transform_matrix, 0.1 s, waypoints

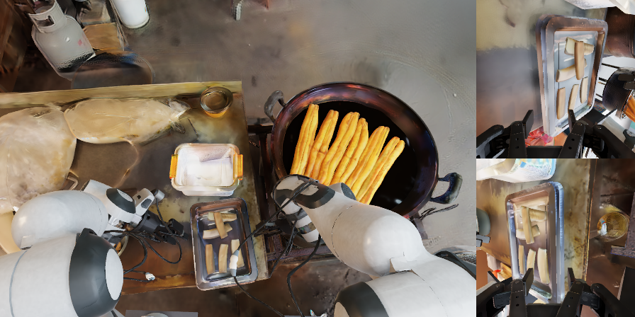R 316 -78 109, -12 58 -80, 13 -79 -59, 56. L 290 196 106, -18 -65 -74, 14 -76 63, 55. Camera 69 -6 1148, 45 2 -89, 3 -100 0
right matrix: 0.985 0.129 -0.116 0.316 0.172 -0.794 0.582 -0.078 -0.017 -0.594 -0.805 0.109; gripper: 0.056
left matrix: 0.973 0.142 -0.182 0.290 -0.009 -0.763 -0.647 0.196 -0.231 0.631 -0.741 0.106; gripper: 0.055

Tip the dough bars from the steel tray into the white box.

right matrix: 0.986 0.131 -0.104 0.320 0.167 -0.779 0.605 -0.072 -0.002 -0.614 -0.790 0.113; gripper: 0.055
left matrix: 0.977 0.129 -0.167 0.294 -0.016 -0.743 -0.669 0.191 -0.210 0.656 -0.725 0.111; gripper: 0.056
